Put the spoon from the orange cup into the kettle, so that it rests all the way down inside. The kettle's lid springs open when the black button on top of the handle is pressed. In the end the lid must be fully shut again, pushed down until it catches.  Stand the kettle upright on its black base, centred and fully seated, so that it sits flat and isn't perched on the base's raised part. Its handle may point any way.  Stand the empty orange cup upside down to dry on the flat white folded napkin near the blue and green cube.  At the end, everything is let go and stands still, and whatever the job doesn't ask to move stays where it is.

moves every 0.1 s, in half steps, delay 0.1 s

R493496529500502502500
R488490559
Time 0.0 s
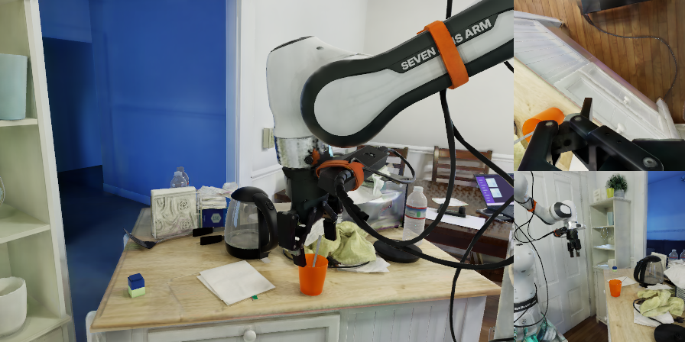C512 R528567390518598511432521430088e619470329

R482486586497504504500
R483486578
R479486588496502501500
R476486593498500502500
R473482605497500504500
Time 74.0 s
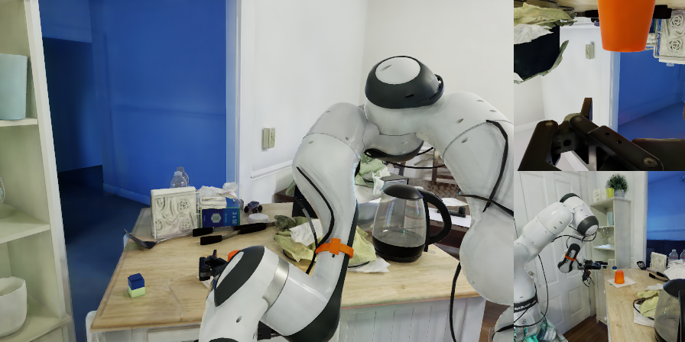C512 R490588439498504600400500498088e566506414

done
